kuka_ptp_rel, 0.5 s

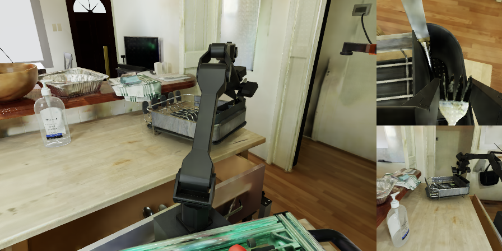R joints -51 130 124 -51 17 22, 322 -469 169, 11 -58 -81, -98 -21 2, 22. Camera -337 258 451, 75 -54 -39, -58 -81 0

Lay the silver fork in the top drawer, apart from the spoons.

PTP_REL {A1 -0.19, A2 -5.75, A3 0.13, A4 0.07, A5 0.45, A6 -0.50}
GRIP(0.0)
